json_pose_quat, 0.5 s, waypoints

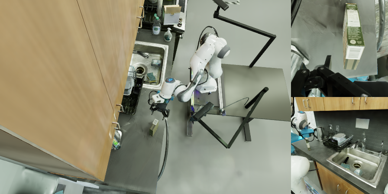R 432 462 333, 20 45 -87, -91 42 1, 89. Camera 508 1063 1856, 1 -45 -89, -100 -4 1
{"arm": {"position": [0.432, 0.462, 0.333], "rotation": [0.211, -0.521, 0.815, 0.140], "gripper": 0.089}}

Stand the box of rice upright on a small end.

{"arm": {"position": [0.425, 0.450, 0.337], "rotation": [0.206, -0.521, 0.817, 0.136]}}
